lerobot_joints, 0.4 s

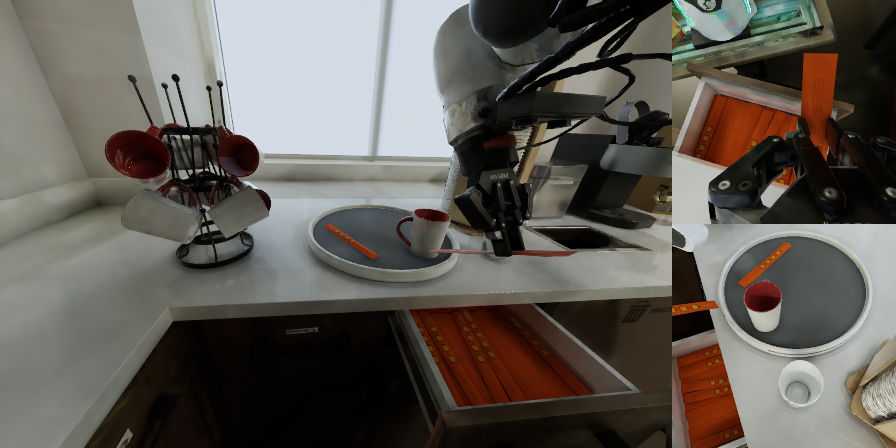R joints 12 -5 0 -128 10 94 22, 355 122 181, -51 8 -86, 23 97 -5, 20. Camera 268 490 336, 74 -52 -42, -56 -83 3
{"j1.pos": 12.1, "j2.pos": -5.4, "j3.pos": -0.4, "j4.pos": -127.6, "j5.pos": 10.2, "j6.pos": 94.1, "j7.pos": 22.5, "grip.pos": 23}

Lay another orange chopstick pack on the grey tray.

{"j1.pos": 11.5, "j2.pos": 7.6, "j3.pos": -0.5, "j4.pos": -109.6, "j5.pos": 5.1, "j6.pos": 100.2, "j7.pos": 16.3, "grip.pos": 0}
